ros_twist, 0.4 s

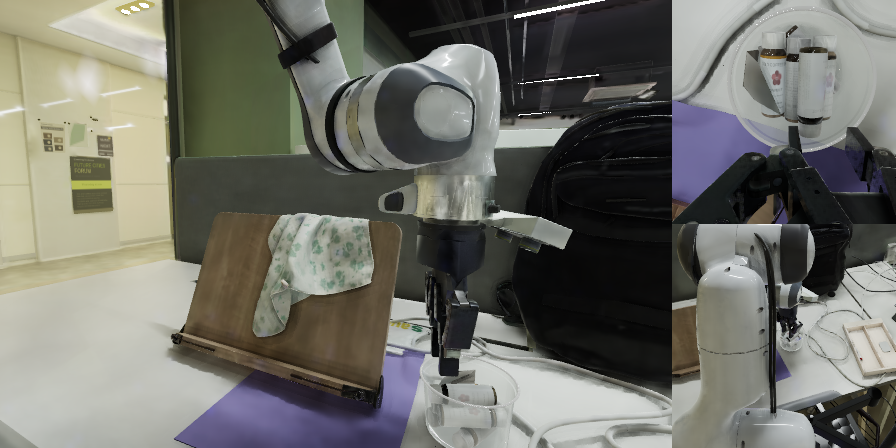R 498 -268 107, 0 0 -100, -92 -39 0, 40. Camera 82 -327 316, 89 44 -12, 45 -89 1

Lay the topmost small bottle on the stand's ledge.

twist: {linear: {x: 0.001, y: 0.001, z: 0.002}, angular: {x: 0.01, y: 0.00, z: 0.00}}
gripper: {position: 0.040}
